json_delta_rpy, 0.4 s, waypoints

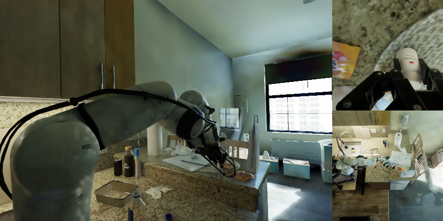R 878 -12 154, 41 -11 -91, 24 97 -1, 32. Camera -120 -338 490, 81 59 1, 59 -81 -2

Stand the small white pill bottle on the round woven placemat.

{"arm": {"position": {"x": -2.2, "y": -0.4, "z": -0.8}, "rotation": {"roll": -0.1, "pitch": 0.2, "yaw": 0.0}, "grip": 0.00}}
